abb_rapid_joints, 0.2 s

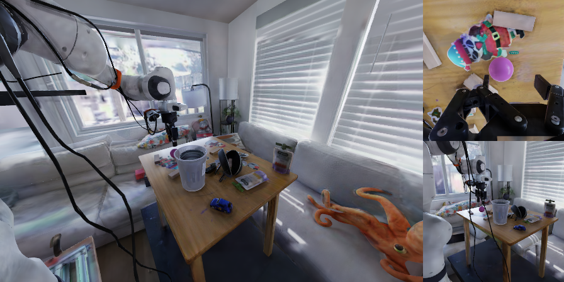R joints 9 3 16 -112 -1 114 41, 515 232 79, -2 1 -100, 25 97 1, 74. Camera 201 -385 356, 64 67 -38, 71 -70 -3
MoveAbsJ [8.9,2.9,15.5,-112.0,-0.9,114.0,40.6], vmax, fine, tool0;
g_MoveTo 74.2;

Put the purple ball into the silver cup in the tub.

MoveAbsJ [9.1,4.0,15.6,-110.8,-2.2,114.3,42.1], vmax, fine, tool0;
g_MoveTo 73.8;
